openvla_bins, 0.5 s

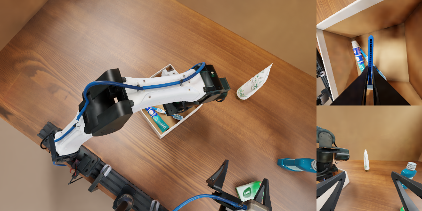R 218 172 509, 44 -87 22, 90 43 -8, 100. L 32 -5 708, -38 12 92, 84 -37 40, 10. Camera 758, 0 -26 -96

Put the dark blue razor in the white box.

128 128 128 128 128 128 254 123 134 143 122 117 131 0
